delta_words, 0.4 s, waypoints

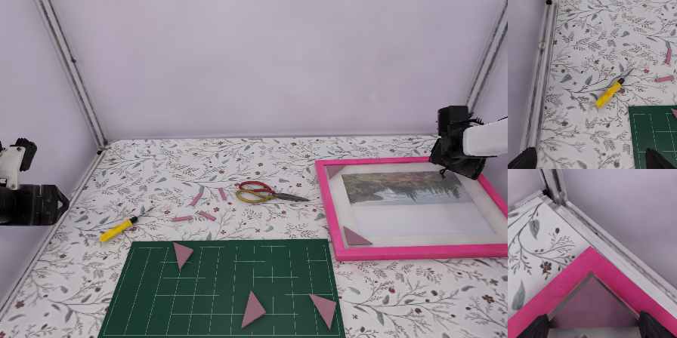R 527 594 710, 55 65 53, 71 -2 -71, 70. L -410 429 435, 4 72 70, 100 -1 -5, 84. Camera 635, -3 64 77, 100 5 0

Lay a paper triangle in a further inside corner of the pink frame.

R down 11 away 2 tipaway 0 close 2 L right 0 tipaway 0 open 1
